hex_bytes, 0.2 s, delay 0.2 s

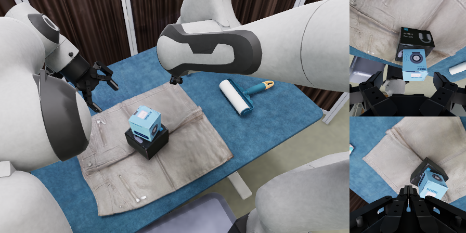R -1 625 561, -23 97 11, -13 9 -99, 1. L -205 687 533, 61 75 -27, 44 -3 90, 85. Camera 903, 0 83 56, 100 0 0

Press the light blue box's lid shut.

800800800800800800FF180880280780A8077FD005
